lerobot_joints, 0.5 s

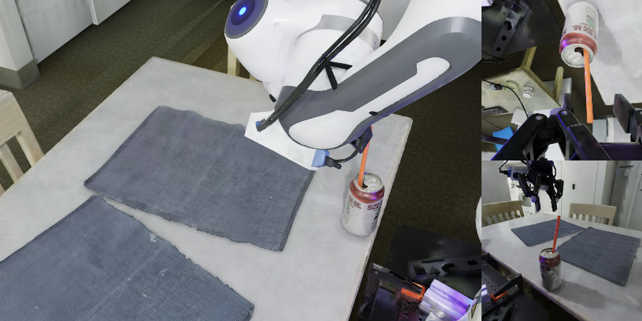R joints -49 -21 38 -154 -24 120 111, 296 -188 239, -34 -48 -81, 90 -42 -14, 47. Camera 190 504 798, 30 -68 -67, -92 -40 0
{"j1.pos": -49.4, "j2.pos": -21.0, "j3.pos": 37.5, "j4.pos": -153.5, "j5.pos": -24.2, "j6.pos": 119.6, "j7.pos": 111.0, "grip.pos": 53}

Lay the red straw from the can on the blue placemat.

{"j1.pos": -51.8, "j2.pos": -16.7, "j3.pos": 38.8, "j4.pos": -151.0, "j5.pos": -26.2, "j6.pos": 118.7, "j7.pos": 117.3, "grip.pos": 55}
